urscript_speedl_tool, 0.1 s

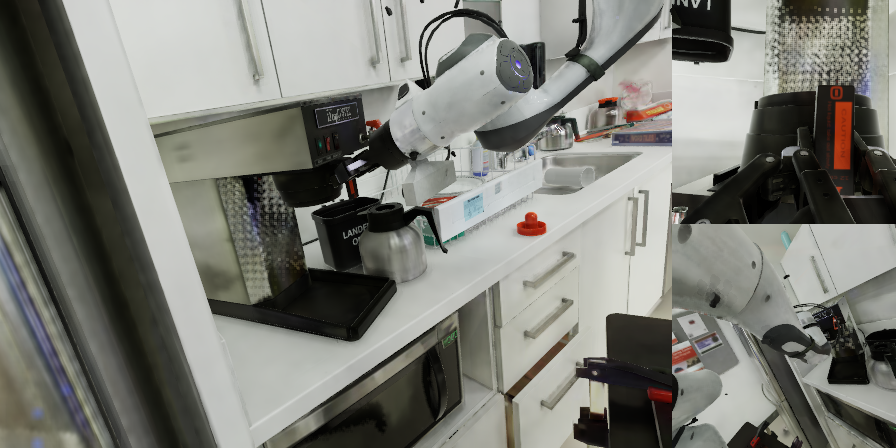R -10 121 679, -68 40 62, -67 2 -74, 25. Camera 418, -5 29 96, 98 18 0

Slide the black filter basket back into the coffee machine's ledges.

speedl(in_tool([-0.010, -0.017, 0.025, -0.20, 0.04, -0.09]), a=5)
rq_move(255)
